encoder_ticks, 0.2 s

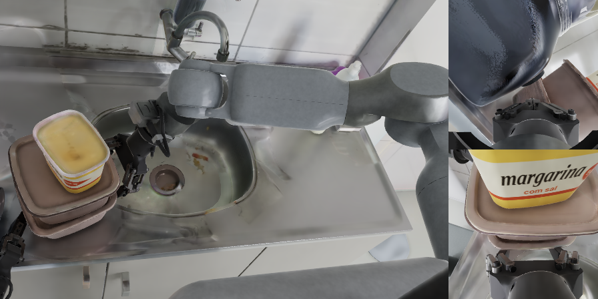R joints 23 74 -78 81 44 -27 -43, 439 154 64, -10 45 -89, 94 35 7, 80. L joints 105 -40 -25 -104 -101 -15 26, 376 300 65, 96 -26 -12, -2 -47 88, 0. Camera -2 202 849, 52 -33 -79, -18 -95 27
2311,2888,1157,2967,2547,1745,1555,80,3243,1587,1758,870,900,1873,2346,0

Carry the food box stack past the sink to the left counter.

2301,2897,1161,2964,2552,1752,1559,80,3234,1585,1771,875,906,1880,2358,0
